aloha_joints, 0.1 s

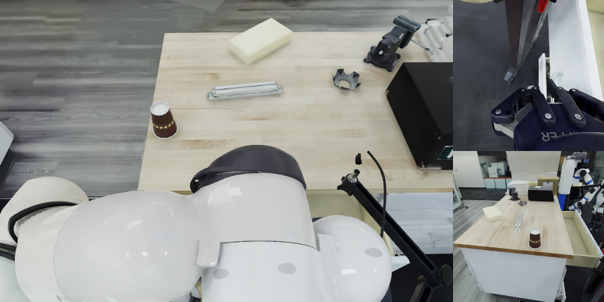R joints -70 53 8 -114 3 134 -6, 219 -331 -92, -12 55 -83, 88 45 17, 26. Camera 28 -288 831, 51 25 -82, 44 -90 0
[-1.216, 0.932, 0.137, -1.991, 0.057, 2.342, -0.112, 0.30]

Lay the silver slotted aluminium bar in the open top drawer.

[-1.121, 0.724, 0.112, -2.254, -0.014, 2.520, -0.062, 0.30]
